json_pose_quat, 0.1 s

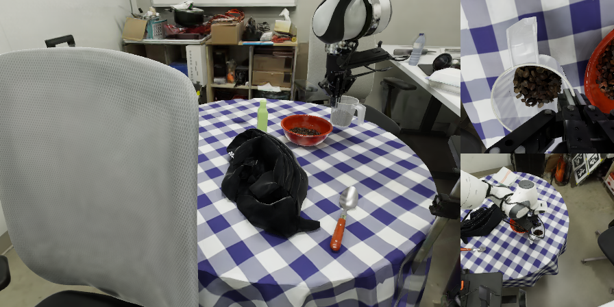R 459 -499 110, -7 -7 -99, 71 70 -10, 3. Camera 401 402 439, 37 -77 -52, -90 -43 -1
{"arm": {"position": [0.459, -0.499, 0.110], "rotation": [0.021, -0.386, -0.921, 0.047], "gripper": 0.003}}

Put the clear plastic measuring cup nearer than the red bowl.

{"arm": {"position": [0.429, -0.454, 0.119], "rotation": [0.024, -0.440, -0.896, 0.045], "gripper": 0.000}}
